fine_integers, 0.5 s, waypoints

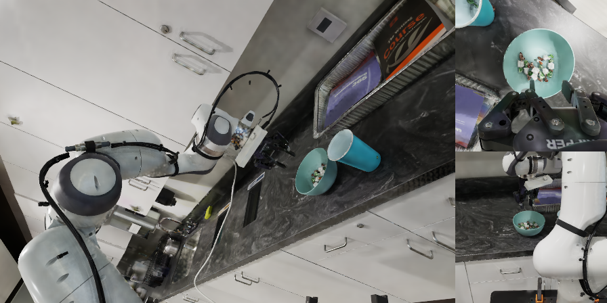R 624 128 154, -2 1 -100, -54 84 2, 50. Camera 73 -539 541, 57 80 -21, 24 -40 -88
62420,12849,15419,8808,-29980,-240,4995

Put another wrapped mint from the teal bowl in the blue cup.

63847,12768,14543,8951,-30114,-5,5047
